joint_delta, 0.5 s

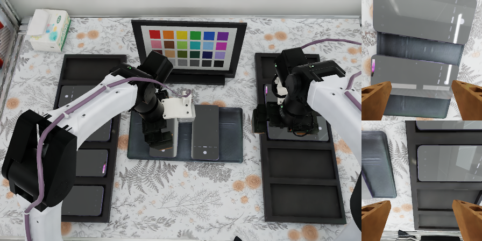R joints 13 104 80 -65 -1 13, 326 -227 97, 0 2 -100, -2 -100 -2, 91. L joints -30 119 90 -53 13 53, 350 63 57, 0 -27 -96, -99 -13 4, 88. Camera -6 -3 863, 42 3 -91, 2 -100 -2

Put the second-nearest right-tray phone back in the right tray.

R551532524510503555506 L604424456444441651499
